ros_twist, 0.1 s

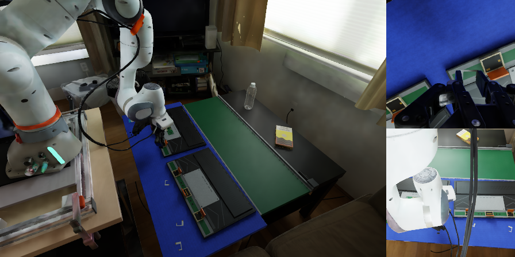R 385 112 93, 0 0 -100, 45 89 1, 27. Camera 236 -642 856, 30 69 -66, 92 -40 0

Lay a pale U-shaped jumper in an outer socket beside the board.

twist: {linear: {x: 0.028, y: 0.083, z: -0.017}, angular: {x: -0.04, y: 0.01, z: 0.51}}
gripper: {position: 0.000}
